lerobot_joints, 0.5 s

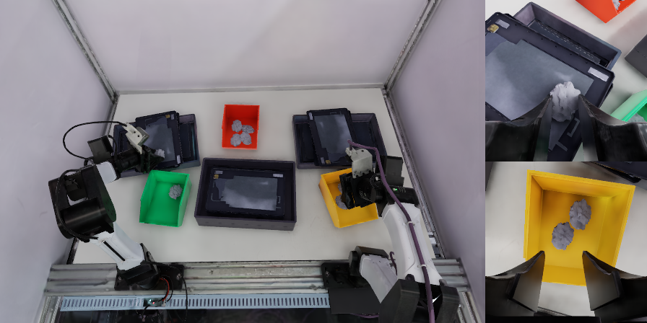R joints -10 52 35 -40 -18 -25, 218 -307 96, 57 21 -80, 35 -94 0, 51. L joints 22 99 48 4 58 43, 390 320 79, 65 -66 -37, -71 -70 0, 33. Camera -174 -1 953, 52 3 -85, -1 -100 -3
{"right_j1.pos": -9.5, "right_j2.pos": 51.9, "right_j3.pos": 35.4, "right_j4.pos": -40.3, "right_j5.pos": -17.7, "right_j6.pos": -24.6, "right_grip.pos": 59, "left_j1.pos": 21.9, "left_j2.pos": 98.7, "left_j3.pos": 47.7, "left_j4.pos": 4.0, "left_j5.pos": 58.4, "left_j6.pos": 42.8, "left_grip.pos": 38}

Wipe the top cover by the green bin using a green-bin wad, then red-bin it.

{"right_j1.pos": -9.5, "right_j2.pos": 51.9, "right_j3.pos": 35.4, "right_j4.pos": -40.3, "right_j5.pos": -17.7, "right_j6.pos": -24.6, "right_grip.pos": 61, "left_j1.pos": 22.5, "left_j2.pos": 99.2, "left_j3.pos": 46.1, "left_j4.pos": 4.8, "left_j5.pos": 60.7, "left_j6.pos": 43.5, "left_grip.pos": 14}
